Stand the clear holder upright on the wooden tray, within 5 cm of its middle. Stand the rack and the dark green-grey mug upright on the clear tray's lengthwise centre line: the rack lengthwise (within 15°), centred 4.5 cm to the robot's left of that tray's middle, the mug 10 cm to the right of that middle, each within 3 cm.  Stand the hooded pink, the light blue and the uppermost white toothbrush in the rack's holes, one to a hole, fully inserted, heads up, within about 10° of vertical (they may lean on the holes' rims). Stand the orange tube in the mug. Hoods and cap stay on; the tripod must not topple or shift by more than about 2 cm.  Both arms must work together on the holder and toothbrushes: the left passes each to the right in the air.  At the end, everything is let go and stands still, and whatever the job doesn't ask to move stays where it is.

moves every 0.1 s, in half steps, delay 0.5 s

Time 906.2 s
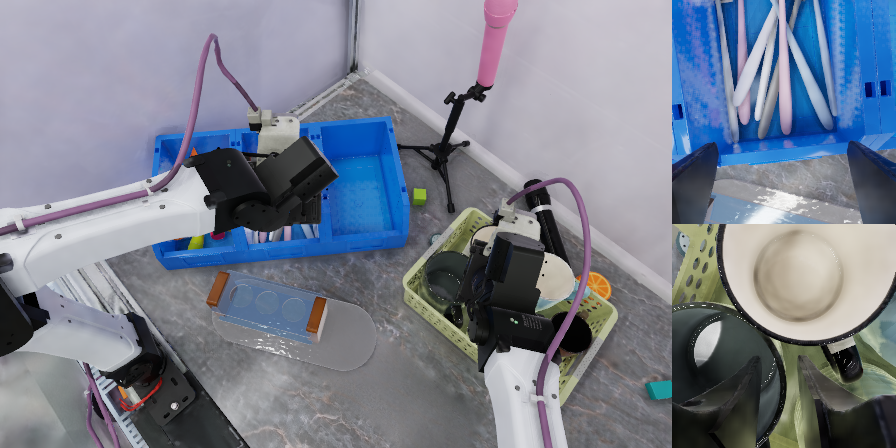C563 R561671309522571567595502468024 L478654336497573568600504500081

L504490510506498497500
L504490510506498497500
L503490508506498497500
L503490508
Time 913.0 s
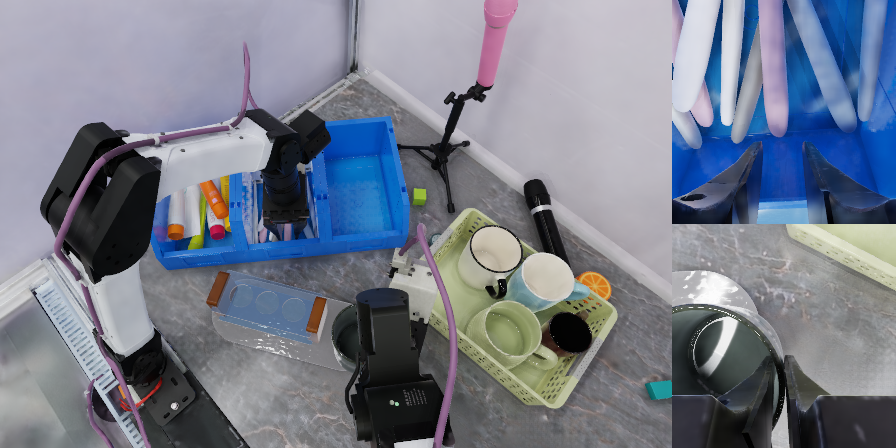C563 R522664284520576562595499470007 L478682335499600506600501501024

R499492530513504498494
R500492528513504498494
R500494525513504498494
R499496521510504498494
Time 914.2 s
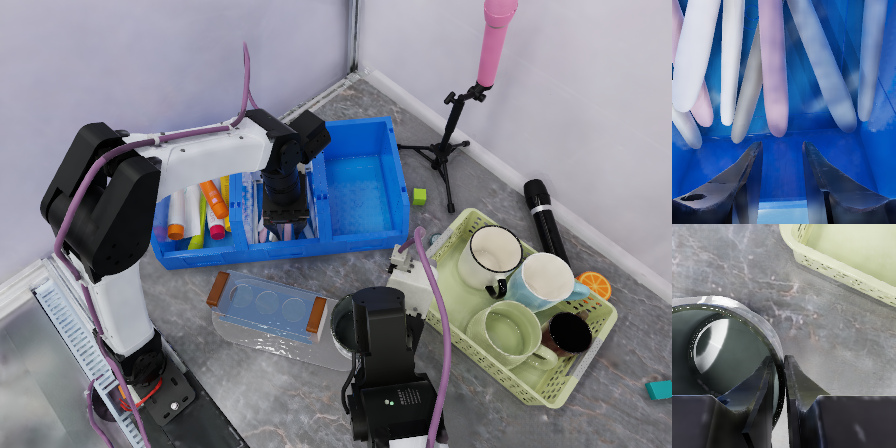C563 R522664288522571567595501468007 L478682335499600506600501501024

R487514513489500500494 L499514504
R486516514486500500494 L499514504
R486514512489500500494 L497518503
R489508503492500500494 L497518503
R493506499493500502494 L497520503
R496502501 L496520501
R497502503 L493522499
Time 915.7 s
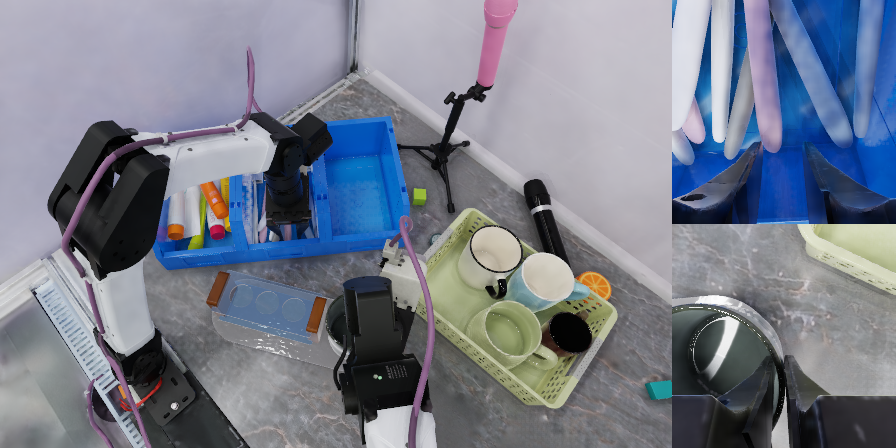C563 R520670290522575562594500467007 L479686336499600507600501501024

R499510496 L490514493
R499510496 L493512493
R499508496 L499504499
R499508496
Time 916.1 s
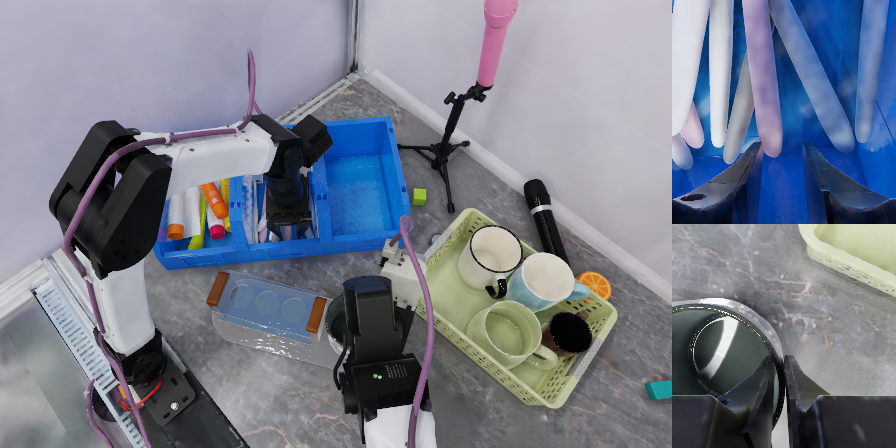C563 R520670290522575562594500467007 L479686336499600507600501501024

R500508494
R498508493
R498508493
R498508493
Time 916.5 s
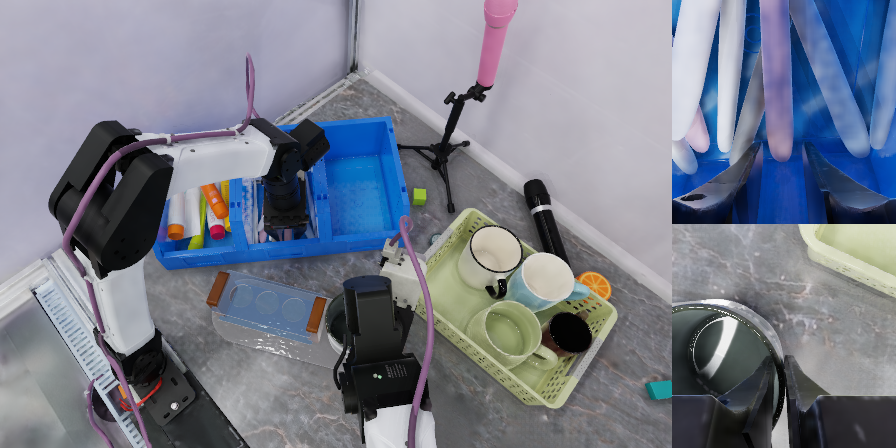C563 R520670291522575562594500467007 L477688335498600505600502502024

R498508493
R500508492
R498508493
R498508493
R498508493
R498508493
R498508493
R498508493
R498506493
R500506494
R500506494
R501506493
R500504497499500499518 L500500500500500500476
R500500500500500500518 L500500500500500500476
R501500501500500500516 L500478500500500500486
R502482513508502500500 L501454501500500500488
R505470518514502500500 L501432501501500499488
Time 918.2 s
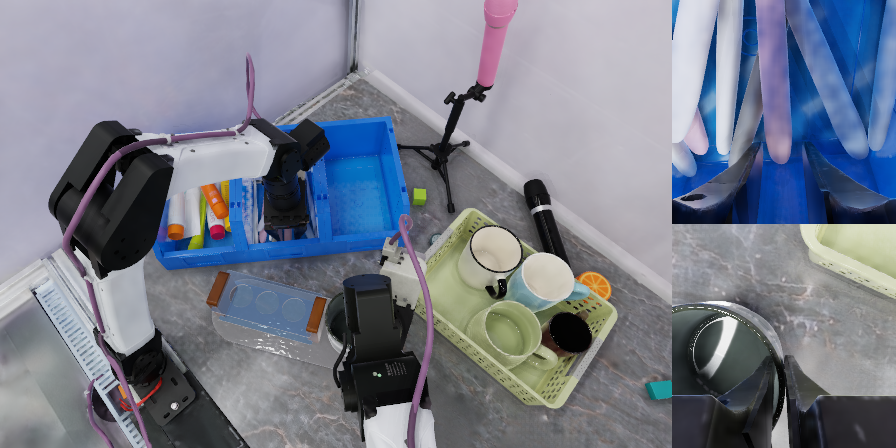C563 R520670291522575562594500467007 L478688336499600506600501501024

R505468518514502500500 L504416504503500497488
R505444518514502500500 L501408501
R505422518514502500500 L499400499
R505388515514502500500 L499388499513500498490
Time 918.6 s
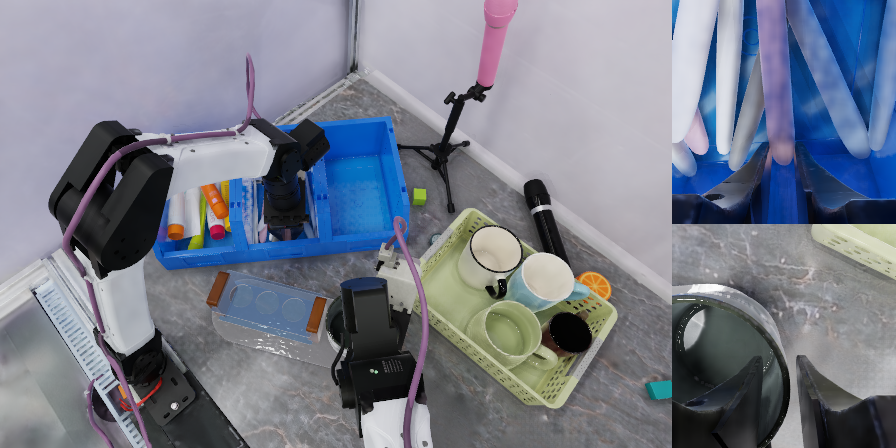C563 R519674289521579558595498468022 L477688335498600505600502501013

R504362513516502501500 L496380496520500500490
R504330501518502504500 L494368489530502501490
R504356499518502504500 L493396490524500501490
R504338487520500505500 L496394487530502501490
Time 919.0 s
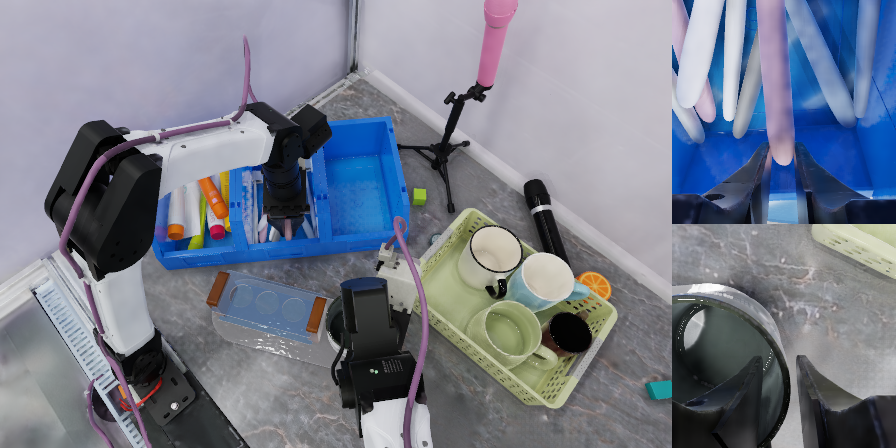C563 R519674288521579558595498468022 L478679336498600505600502501013

R502348480527496518500 L492404465528512500490
R498350476534490531500 L495400442532524498490
R498366476542486537500 L497406422530534492490
R502384480543486542500 L494420417525540494490
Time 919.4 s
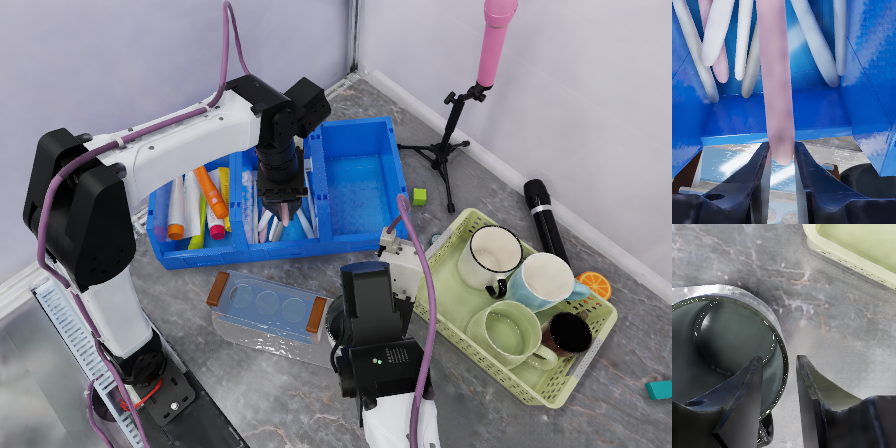C563 R519661289521579557595498468023 L479662336500599515600500499013

R503412494539490535500 L486456437516530498490
R494422506542488535500 L485472438511532503490
R490424507543486536500 L488476435511534503490
R493422507543488533500 L489476442513530501490
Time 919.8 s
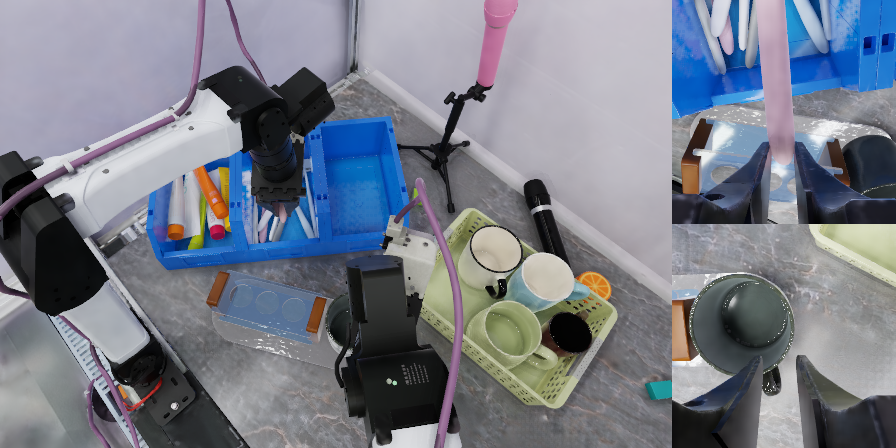C563 R517648285512578562596507472023 L480651331503597524600499491013

R497404509547488535500 L496468432514534497490
R495394511553488537500 L497468434515534495490
R494402509549490533500 L498478445513530498490
R494402506547488535500 L505480438514532497490
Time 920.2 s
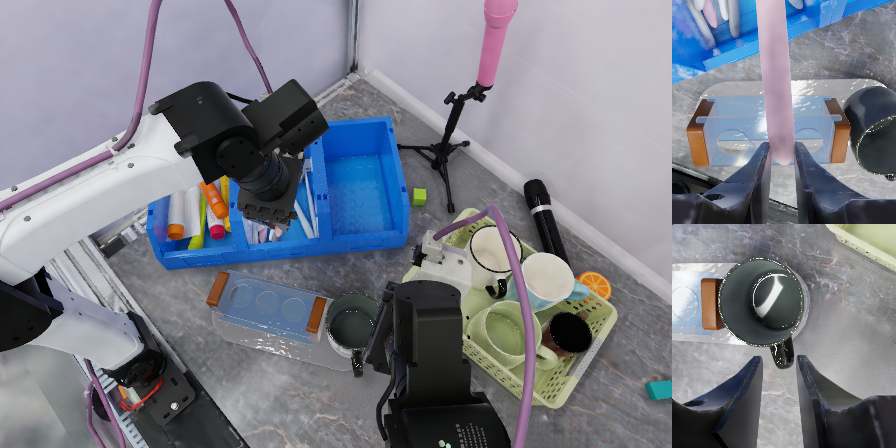C563 R517642280496573568595525478023 L480642319512595530596496474013

R493398504550486537500 L509482436516532498490
R494404503546488533500 L509486445516528498490
R496404499547488535500 L514486439514530497490
R491396497550486534500 L519486440514528494490
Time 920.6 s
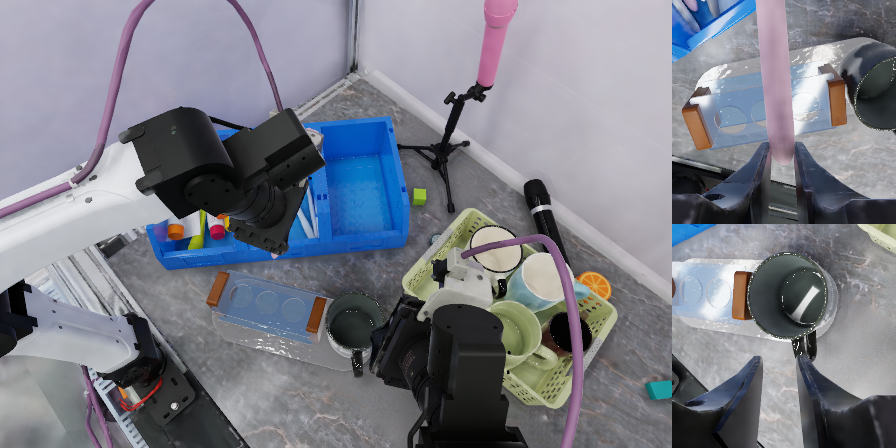C563 R517638278480564574589543487023 L481636306522592531588495453013

R493402496547488532500 L520486447514524494490
R496398493547486532505 L529484439514526491490
R496396493549486530505 L533484446514524488490
R496400490547486529500 L536482448514522488490
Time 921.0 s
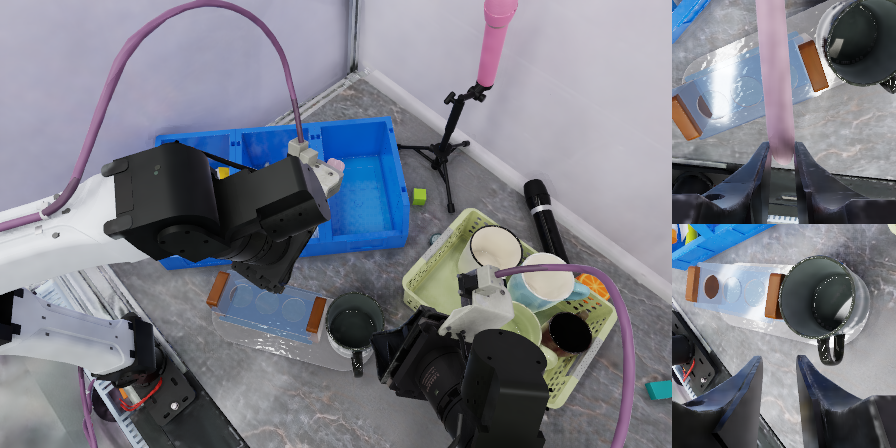C563 R516635277469554578582556495023 L483634296528591531579496439013

R497410492541490520500 L533484468513514487490
R497410492541492518500 L538482475511510486490
R500414492540492513500 L539482480508508486490
R503420489537494513500 L541482478508508486490
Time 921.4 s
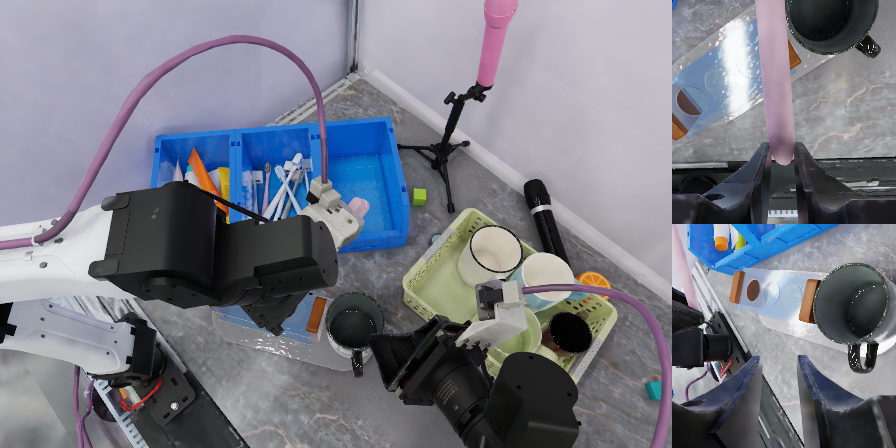C563 R515630276456538582571570506026 L486634284533590529565500424013

R505422489534496511500 L539482477507508484490
R504426487533496509500 L536482482507506484490
R504428487533496507500 L534482485507504484490
R507432487531498505500 L535482487505504486490
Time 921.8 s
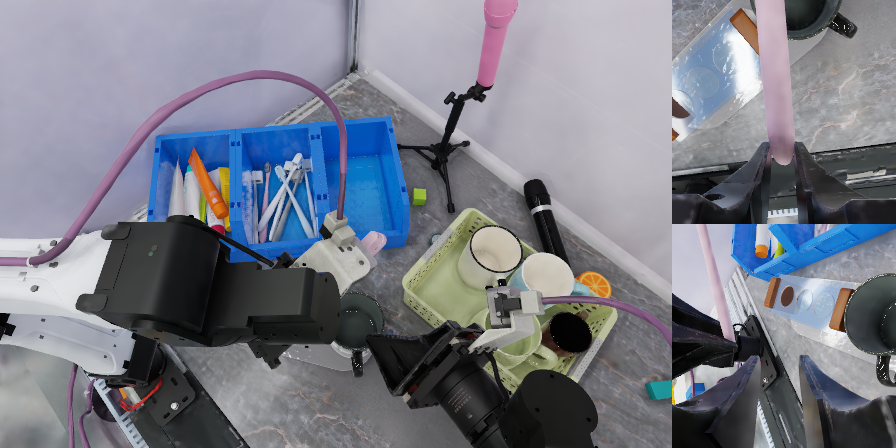C563 R513626275449526582562577514026 L488634278537589528557502418013

R507434487531498505500 L537482485505504486490
R508434486528498505500 L537482485505504486490
R507436487528498502500 L532482490505504486490
R508438489527500501500 L528482494504502487490
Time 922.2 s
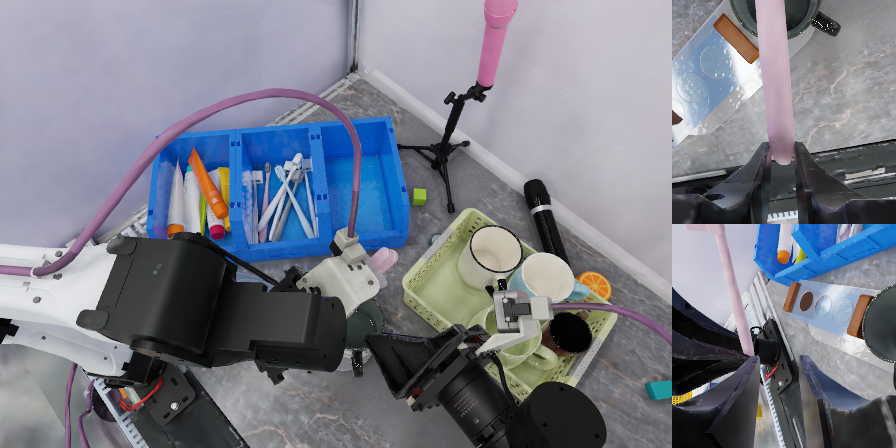C563 R513624275446519582557580519026 L490633274539588527553503415013

R508444489525500500500 L525482500504500487490
R508448489524502498500 L526482502504498487490
R508450489523502497500 L524484501504498487490
R511452488523502497500 L524484501504498487490
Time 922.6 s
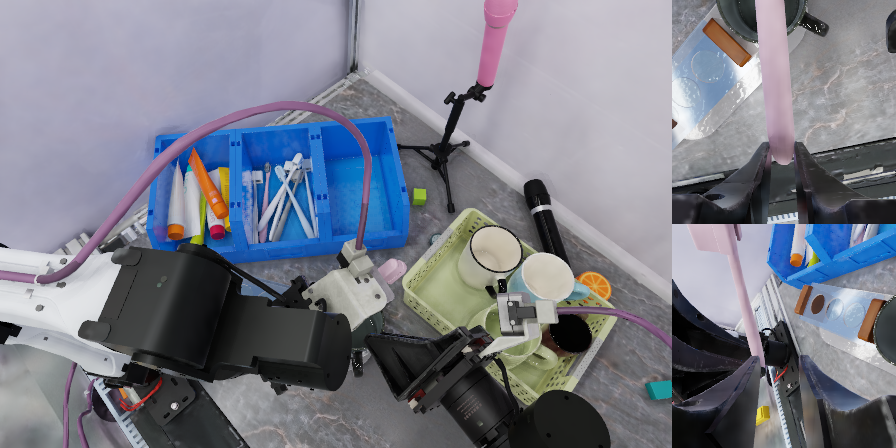C563 R513622274444515582554582522026 L491633272540588527550503413013

R510452490520502497500 L523486500503498489490
R506462494517502497500 L517490500503498491490
R500480500510500498500 L508496500
R500496503
